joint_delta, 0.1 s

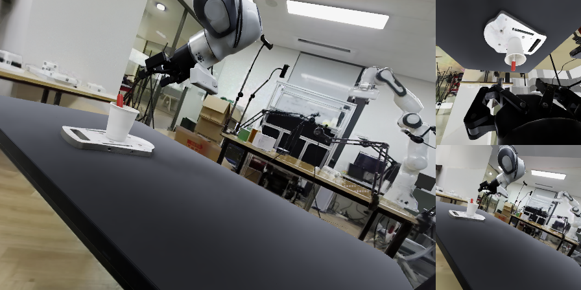R joints -10 22 10 -108 50 113 -124, 601 165 236, -6 74 -67, -99 -10 -2, 84. Camera 129 -361 227, 88 44 -15, 46 -81 37

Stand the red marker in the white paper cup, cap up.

R500513499518493486513501
